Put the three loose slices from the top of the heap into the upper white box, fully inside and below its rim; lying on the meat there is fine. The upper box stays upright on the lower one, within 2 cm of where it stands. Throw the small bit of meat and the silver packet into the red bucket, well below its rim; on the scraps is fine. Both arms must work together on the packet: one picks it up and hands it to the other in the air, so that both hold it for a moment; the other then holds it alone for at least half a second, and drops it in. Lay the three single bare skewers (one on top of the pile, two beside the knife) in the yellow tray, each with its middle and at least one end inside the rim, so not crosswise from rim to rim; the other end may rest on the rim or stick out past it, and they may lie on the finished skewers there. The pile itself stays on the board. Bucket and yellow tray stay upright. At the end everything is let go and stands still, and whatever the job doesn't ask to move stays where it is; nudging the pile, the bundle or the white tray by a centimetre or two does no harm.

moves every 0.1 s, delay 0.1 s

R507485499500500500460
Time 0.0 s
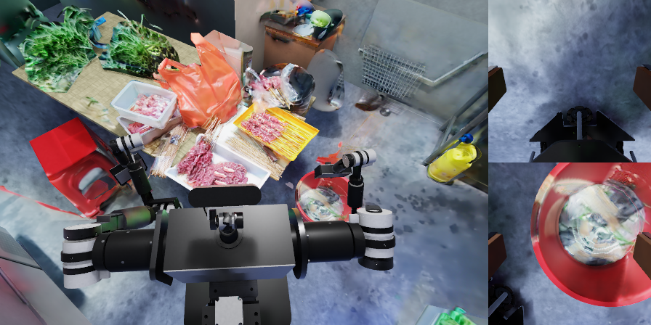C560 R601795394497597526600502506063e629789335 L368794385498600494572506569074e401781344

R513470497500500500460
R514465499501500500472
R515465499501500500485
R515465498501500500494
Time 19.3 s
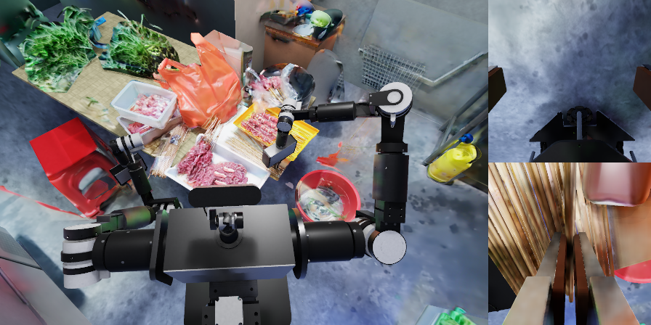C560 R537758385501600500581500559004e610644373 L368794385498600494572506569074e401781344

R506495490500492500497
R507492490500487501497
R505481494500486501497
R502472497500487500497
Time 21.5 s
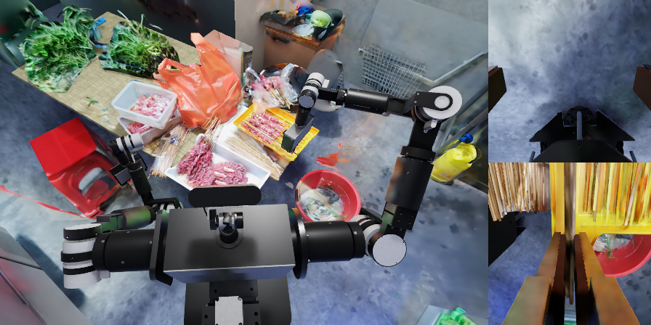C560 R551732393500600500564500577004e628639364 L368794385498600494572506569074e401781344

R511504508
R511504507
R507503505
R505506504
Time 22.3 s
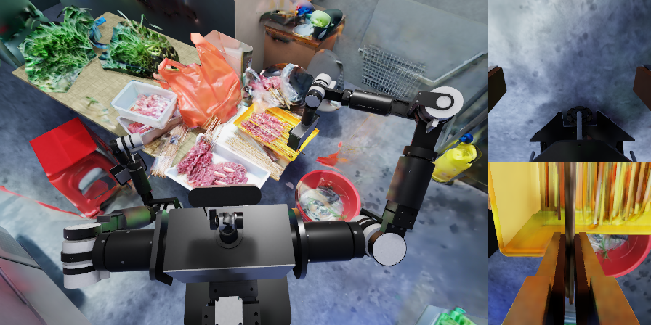C560 R558738398500600500564500577004e632643366 L368794385498600494572506569074e401781344

R504509502
R501507500
R500503500500500499515
R500501500500500499515
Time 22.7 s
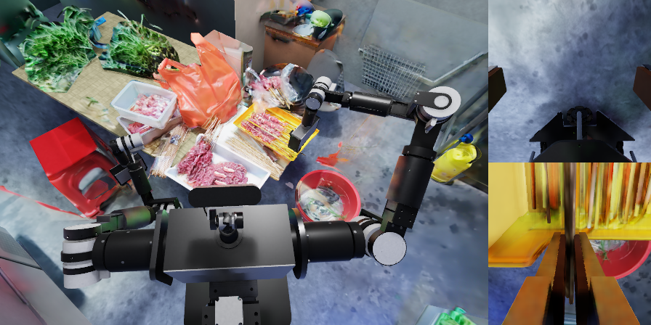C560 R558741398500600500564500577012e633644366 L368794385498600494572506569074e401781344

R500500500500500500506
hold
hold
hold
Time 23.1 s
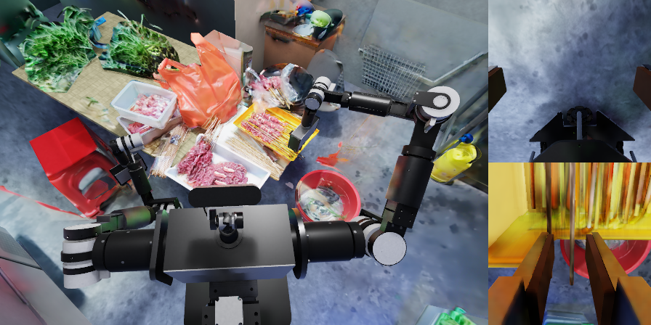C560 R558741398501600500564500577018e632643366 L368794385498600494572506569074e401781344

R498491499
R496482497501500501500
R487472493502499502512
R479465488502499502512
R487480493
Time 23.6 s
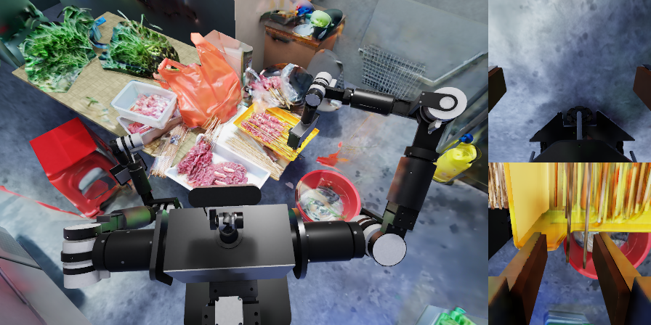C560 R553729394498600502563500578030e631640363 L368794385498600494572506569074e401781344

R497496499
hold
hold
R494502498e494499502
R477508494503501500500e483497505
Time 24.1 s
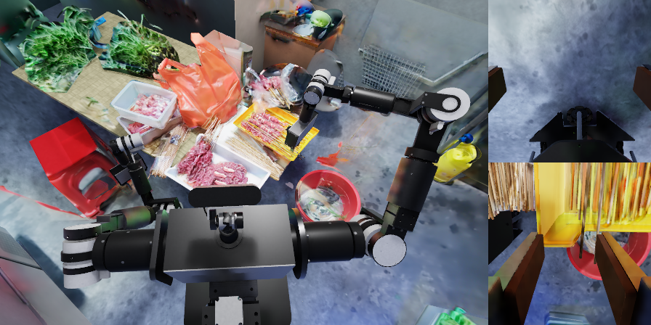C560 R551729394498600502563500577030e627638363 L368794385498600494572506569074e401781344

R457516487506501501500e470496509
R442523478507499503500e459496511
R437527468506498505500e454497510
R439528459504498506500e453498508
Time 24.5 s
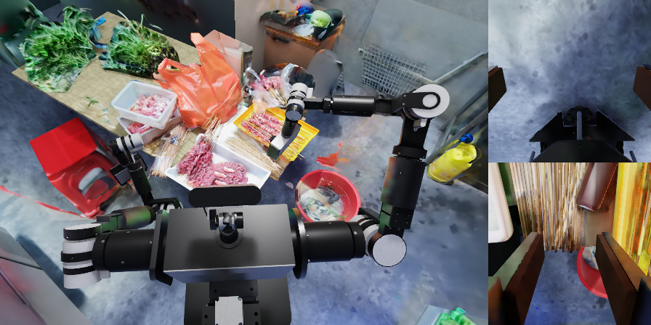C560 R528738384492599512564496577030e613636366 L368794385498600494572506569074e401781344

R446526455502497506500e456500506
R460520460501497505500e465501504
R476513473500498503500e479501502
R492505490e492500500
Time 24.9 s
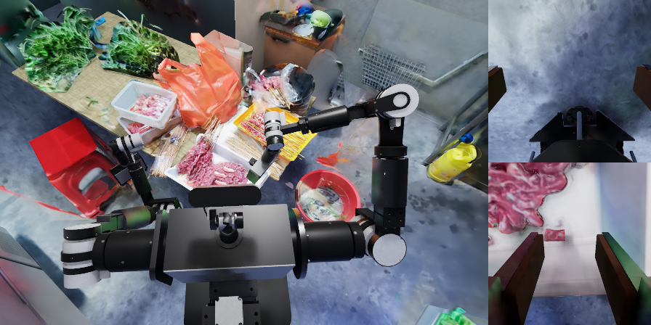C560 R511747367484598513562500579030e598636367 L368794385498600494572506569074e401781344

hold
hold
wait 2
R500516501e495508507
R500546500500502500500e484521518
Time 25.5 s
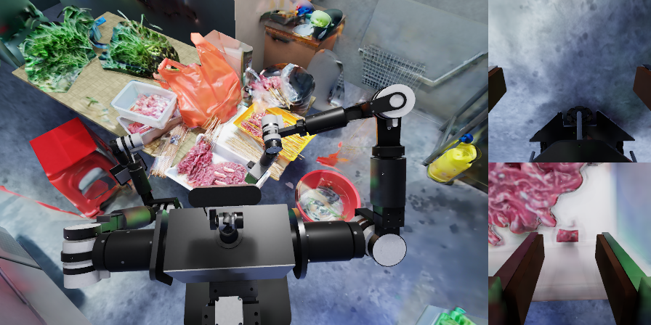C560 R510753367484598513562500578030e595639369 L368794385498600494572506569074e401781344

R501551497e482524519
R501525496e491512509
R500505498
hold
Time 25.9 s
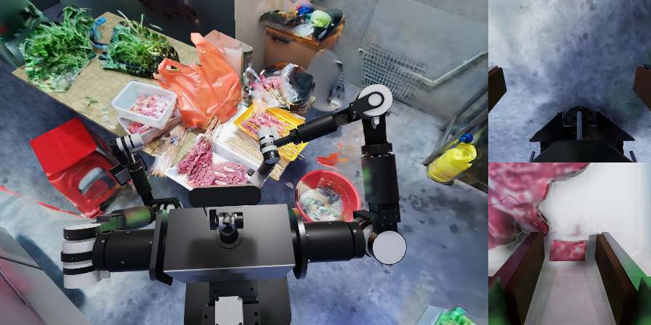C560 R511763367484598513563500578030e591644373 L368794385498600494572506569074e401781344

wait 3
R500501500
hold
R500501500
R500502500
R500502500
hold
R500502500
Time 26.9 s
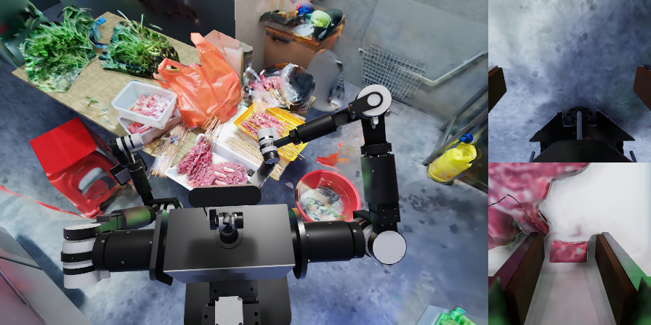C560 R511763367484598513563500578030e591644373 L368794385498600494572506569074e401781344

R500502500
hold
R500502500
R500502500
R500500500
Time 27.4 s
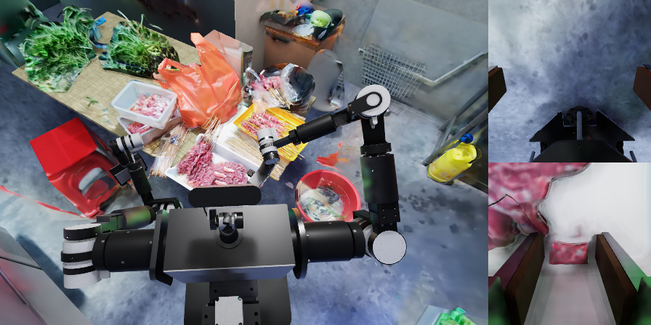C560 R510764367484598513563500578030e591644373 L368794385498600494572506569074e401781344

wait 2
R501499500
R501498500
R500498500
hold
R500499501500500500495
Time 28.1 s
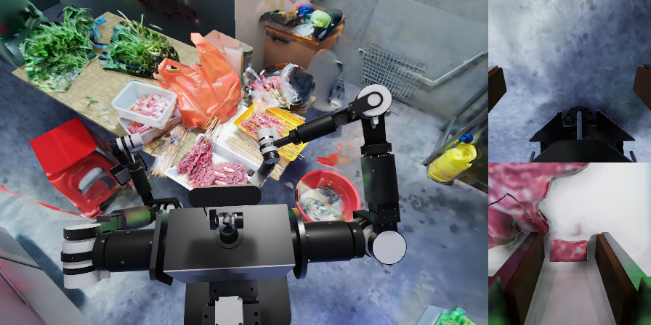C560 R511763366484598513563500578030e591644373 L368794385498600494572506569074e401781344

R500499500500500500495
R500500500500500500490
R500500500500500500490
R500500500500500500490
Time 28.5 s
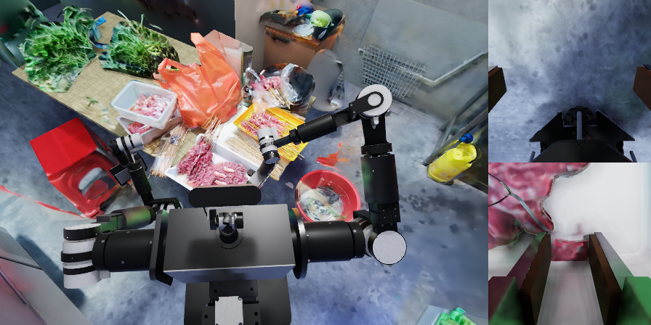C560 R511763366484598513563500578019e591644373 L368794385498600494572506569074e401781344

R500500500500500500490
R500500500500500500491
R500500500500500500492
R500500500500500500492
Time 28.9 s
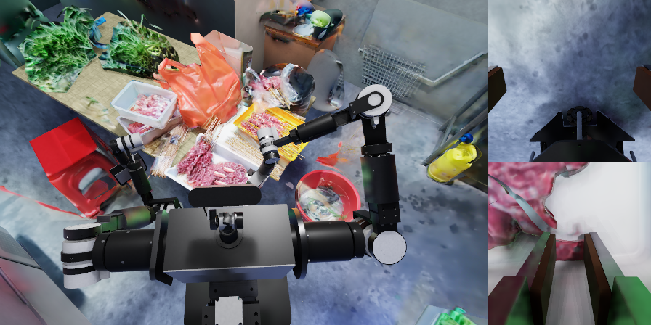C560 R511763367484598513563500578015e591644373 L368794385498600494572506569074e401781344

R500501500500500500493
R500501500500500500494
R500500500
hold
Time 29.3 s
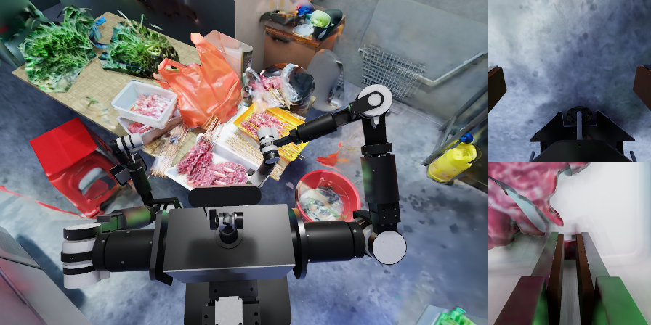C560 R511763367484598513563500578006e592643373 L368794385498600494572506569074e401781344

R500499500
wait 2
R501489500
R501479500499502499500
R504465500499504499500
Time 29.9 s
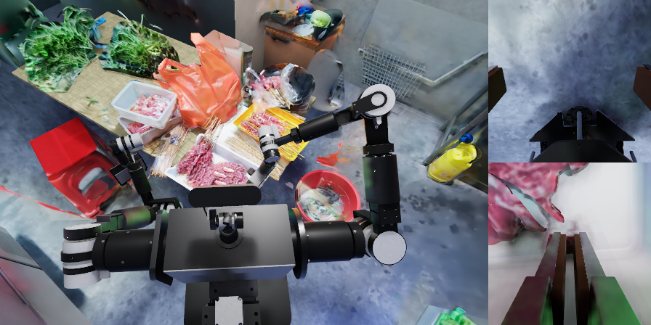C560 R511758366486598513564500577004e594641371 L368794385498600494572506569074e401781344

R507455500499505499500
R512454500498505499500
R518454500498505499500
R523458500499505499500
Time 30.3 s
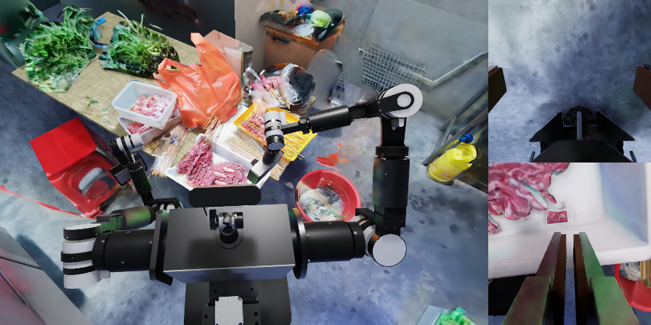C560 R519737366489599511570500571004e604634365 L368794385498600494572506569074e401781344

R528461499499505498500
R516479500499503499500
R502495501
hold
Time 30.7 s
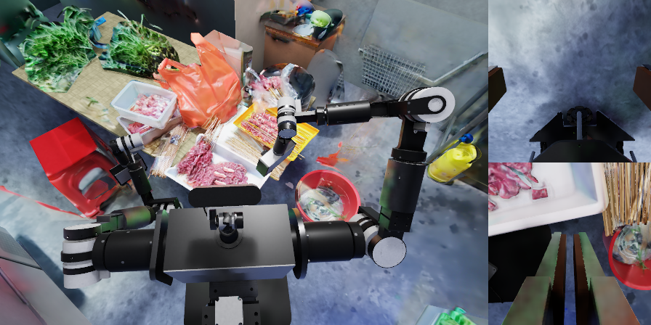C560 R524729366491599510573500568004e611631361 L368794385498600494572506569074e401781344

hold
hold
R496505500501499501526
R493510500501498501526
R493511500501498500507
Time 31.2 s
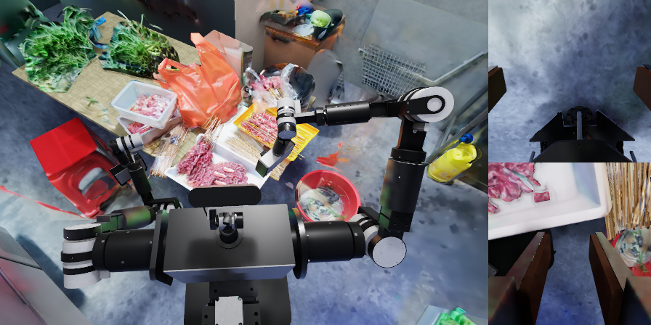C560 R523731366490599511572500569030e610631362 L368794385498600494572506569074e401781344

R492511500501497501500
R492511500
R492511500500498500500
R492511500501497501500
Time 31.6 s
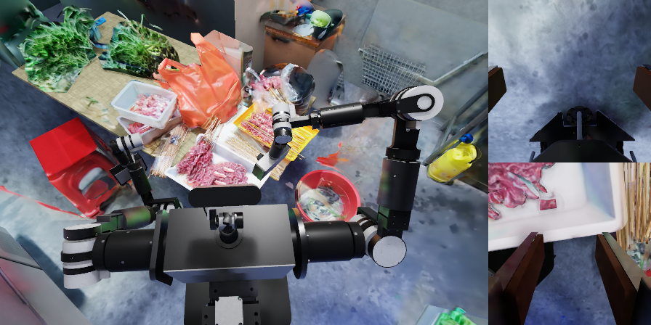C560 R518736366488599512569500573030e606633364 L368794385498600494572506569074e401781344

R494509500
R495508500500499500500
R494508500501498500500
R494508500
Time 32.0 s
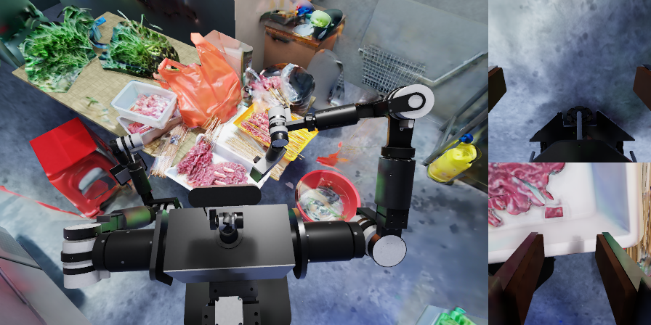C560 R516739366487598512567500574030e603634365 L368794385498600494572506569074e401781344

R495507500500499501500
R496506500
R497506500500499500500
R496505500
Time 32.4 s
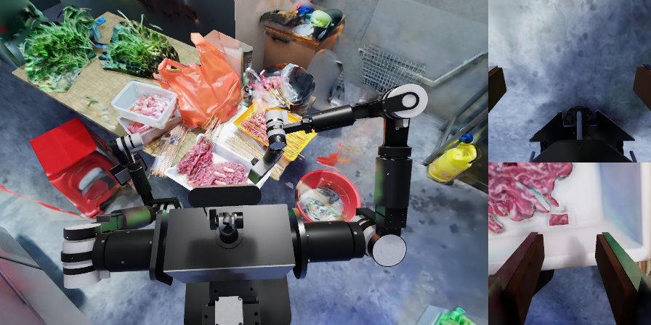C560 R514742366486598512566500575030e601635367 L368794385498600494572506569074e401781344

R497504500501499501500
R497504500
R498504500
R498504501500499500500
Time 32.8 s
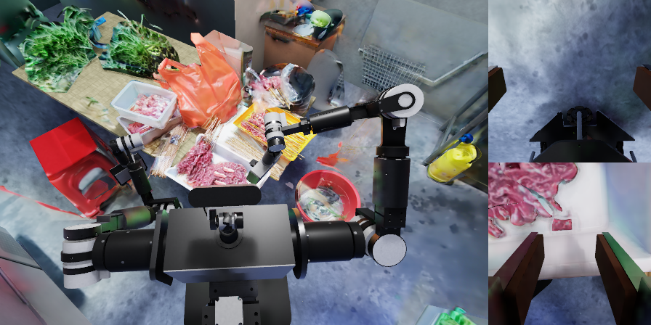C560 R513744366485598513565500576030e600636367 L368794385498600494572506569074e401781344

R498503501
R498502500
R498502500
R498503500
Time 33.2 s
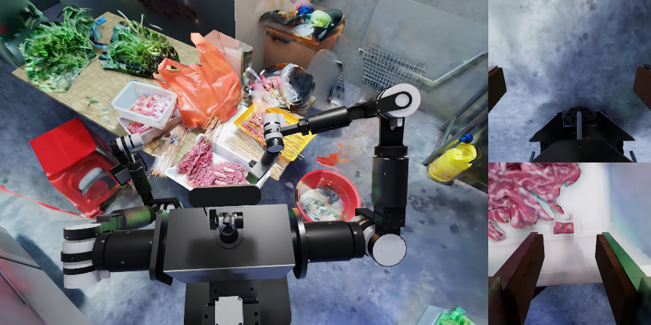C560 R512745366485598513564500577030e599637368 L368794385498600494572506569074e401781344

R498503500500499500500
R499502500
R499502500
R499502500
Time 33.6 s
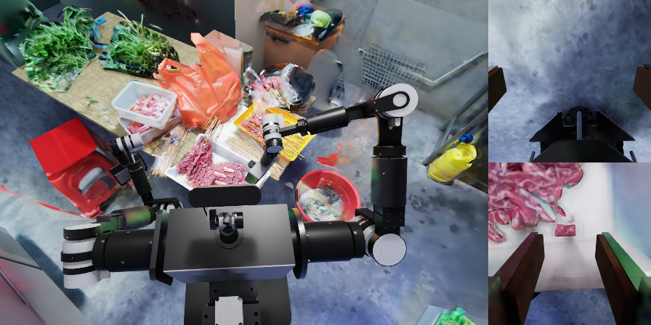C560 R511746366485598513563500577030e598637368 L368794385498600494572506569074e401781344

R499502500
R498502500501500501500
R498502500
hold
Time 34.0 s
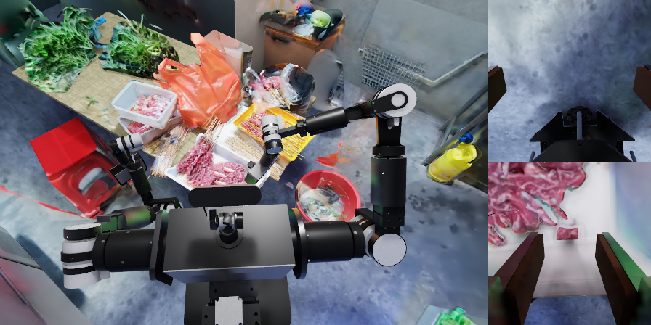C560 R511747366484598514563500578030e598637368 L368794385498600494572506569074e401781344

R499502500500499500500
R499502500
hold
hold
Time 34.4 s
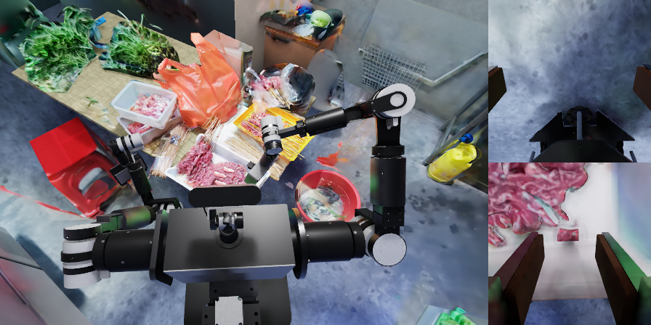C560 R510749366483598514562500578030e595640370 L368794385498600494572506569074e401781344

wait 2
R499516501e493506505
R499545501e482517514
R501549498e480520515
R502525497e489510508
R501505499
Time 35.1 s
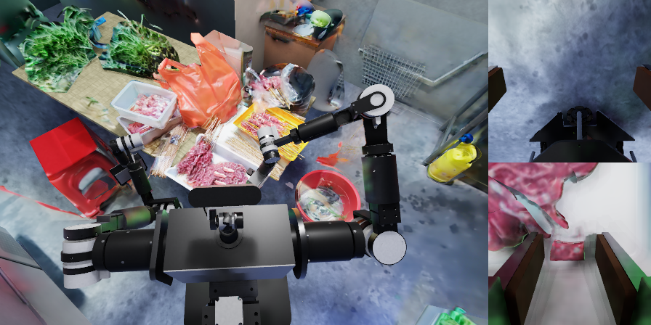C560 R510763366483598513562500578030e591643373 L368794385498600494572506569074e401781344

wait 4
R500501500
hold
R500502500
hold
R500502500
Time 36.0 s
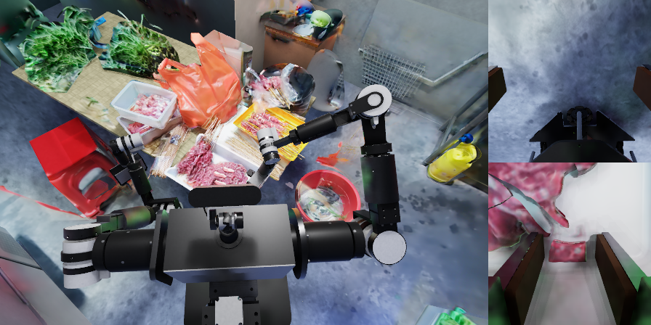C560 R510763366484598513562500578030e591644373 L368794385498600494572506569074e401781344

R500501500
hold
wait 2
R500500500499501500495
R500500500499501500495
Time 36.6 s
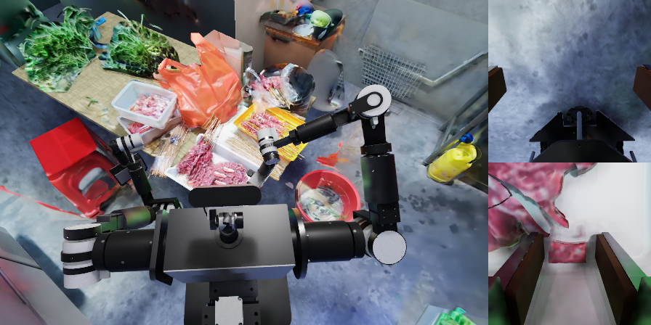C560 R510763366484598513563500578027e591644373 L368794385498600494572506569074e401781344

R500500500500500500490
R500500500501500500490
R500501500500500500490
R501501500500500500495
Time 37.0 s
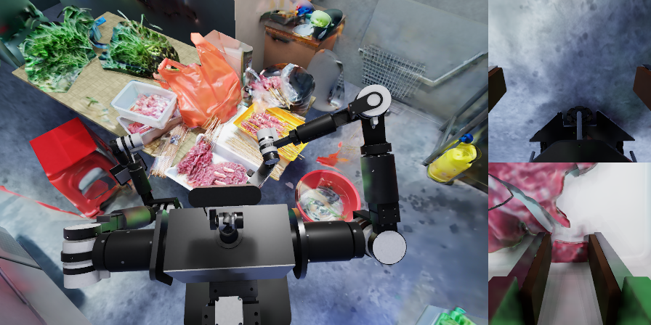C560 R510763366484598513563500578020e591644373 L368794385498600494572506569074e401781344

R501500500500500500490
R500500500500500499495
R500500500500500499491
R500500500500499500495
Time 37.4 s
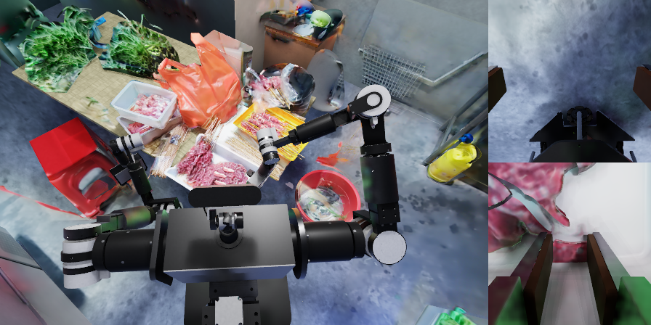C560 R510763366484598513563500577019e590644373 L368794385498600494572506569074e401781344

R500500500500499500495
R500500500500500500495
R500500500500500500505
hold
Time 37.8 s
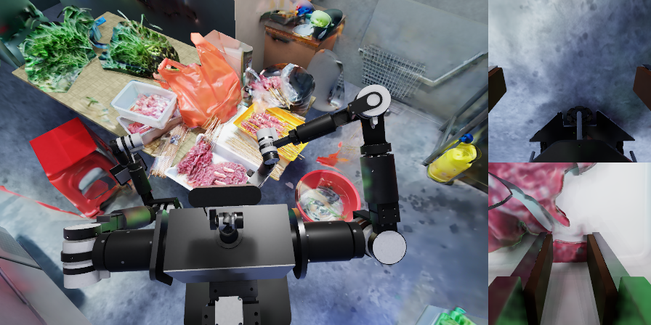C560 R510763366484598513563500578019e591643373 L368794385498600494572506569074e401781344

hold
R500490500500501500500
R501479500499502500500
R504465501499504499500
R508455500499505498500
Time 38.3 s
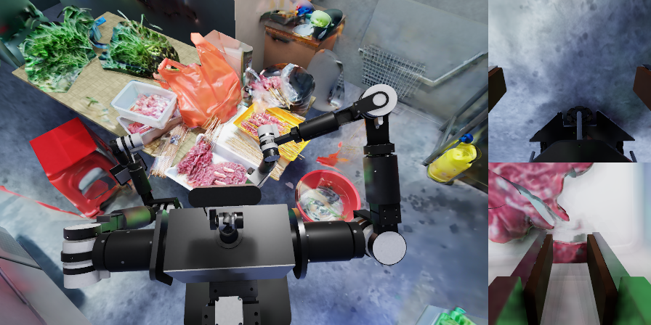C560 R511755366486598512566500575019e595640370 L368794385498600494572506569074e401781344

R512454500499505499500
R517454500499505499500
R523458499498505499500
R528462499498505499500
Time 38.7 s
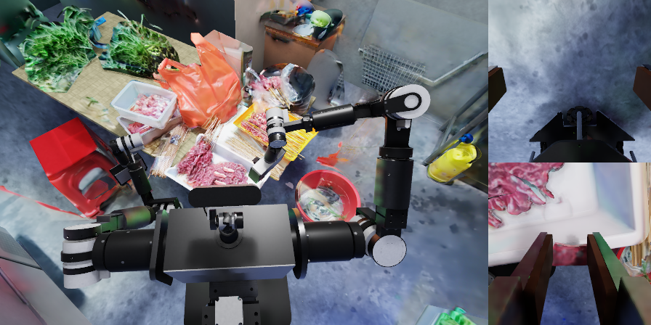C560 R521733366490599510572500569019e605633364 L368794385498600494572506569074e401781344

R517478500500503500500
R502495501
hold
hold
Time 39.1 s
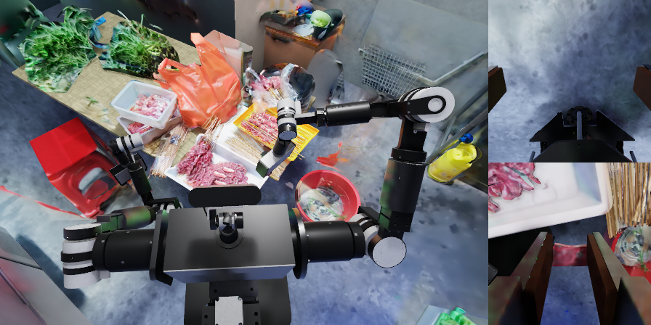C560 R524730366490599511573500568019e614632361 L368794385498600494572506569074e401781344

hold
R509499509499504499500e507502501
R534500532496513498500e527508502
R566503554492524498500e551516500
R597509561489533497500e568524496
R621519552485537496500e576531490
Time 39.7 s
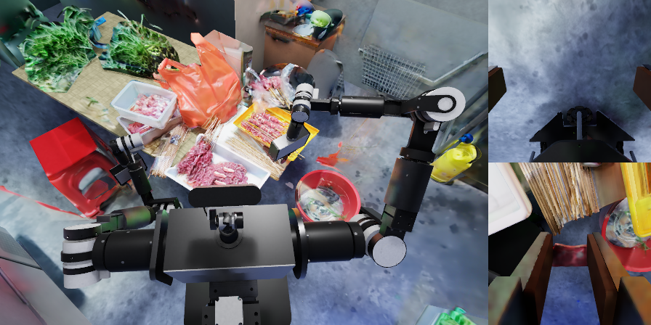C560 R550731387497600502592502540019e630638360 L368794385498600494572506569074e401781344

R627527532482536497500e574534483
R620531512482533498500e565533479
R596527498485526499500e550527479
R557518493491515500500e528517486
